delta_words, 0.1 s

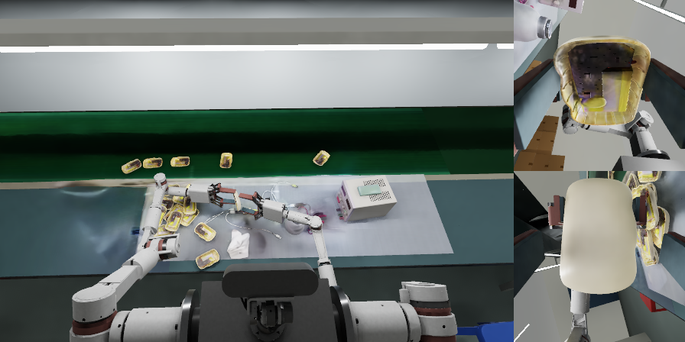R -50 1149 589, -92 18 35, 8 96 -27, 78. L -78 1158 620, 98 -10 -14, -6 -97 25, 58. Camera 1338, 1 84 54, 100 -2 0

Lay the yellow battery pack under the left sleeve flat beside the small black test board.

R left 14 up 1 near 5 tipaway 0 open 1 L right 1 down 3 near 3 tipaway 0 close 18
